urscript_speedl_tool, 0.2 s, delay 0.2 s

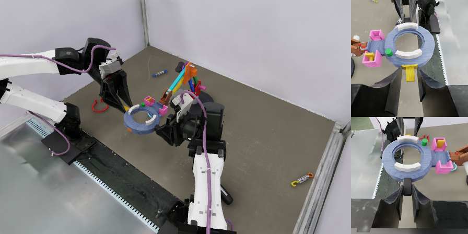R -48 561 473, -82 18 55, 57 12 81, 16. L -167 543 560, 73 32 -60, -61 -9 -79, 30. Camera 776, 0 73 68, 100 1 0

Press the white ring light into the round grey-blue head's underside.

speedl(in_tool([0.000, 0.000, 0.000, 0.00, 0.00, 0.00]), a=5) # right
rq_move(255) # right
speedl(in_tool([-0.003, -0.002, 0.001, -0.01, -0.03, -0.01]), a=5) # left
rq_move(166) # left
